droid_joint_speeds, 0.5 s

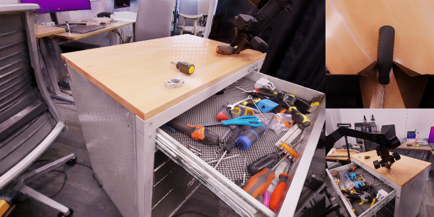R joints -17 123 110 -54 -20 -81, 501 -91 26, 45 23 -87, 85 -41 33, 25. Camera 170 590 200, 60 -57 -57, -66 -75 6

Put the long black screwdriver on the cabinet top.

[0.00, 0.00, 0.01, -0.01, 0.00, 0.01, 0.51]
